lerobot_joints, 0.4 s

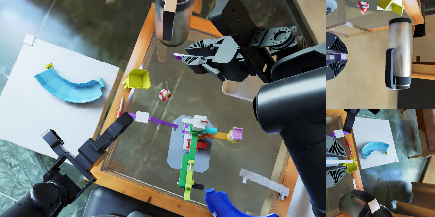R joints -30 -19 40 -110 11 63 69, 423 37 380, 3 68 -74, 98 -18 -13, 15. L joints 21 17 -20 -66 92 3 -53, 283 152 170, 90 -43 -1, 0 -2 100, 10. Camera 172 16 1086, 18 6 -98, 31 -95 0
{"right_j1.pos": -30.4, "right_j2.pos": -18.9, "right_j3.pos": 40.0, "right_j4.pos": -109.7, "right_j5.pos": 11.0, "right_j6.pos": 63.5, "right_j7.pos": 69.1, "right_grip.pos": 15, "left_j1.pos": 21.2, "left_j2.pos": 16.9, "left_j3.pos": -19.8, "left_j4.pos": -65.8, "left_j5.pos": 91.8, "left_j6.pos": 3.3, "left_j7.pos": -53.2, "left_grip.pos": 10}

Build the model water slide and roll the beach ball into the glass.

{"right_j1.pos": -30.4, "right_j2.pos": -18.9, "right_j3.pos": 40.0, "right_j4.pos": -109.7, "right_j5.pos": 11.0, "right_j6.pos": 63.5, "right_j7.pos": 69.1, "right_grip.pos": 0, "left_j1.pos": 18.1, "left_j2.pos": 16.6, "left_j3.pos": -24.1, "left_j4.pos": -61.5, "left_j5.pos": 93.9, "left_j6.pos": 0.7, "left_j7.pos": -54.9, "left_grip.pos": 0}
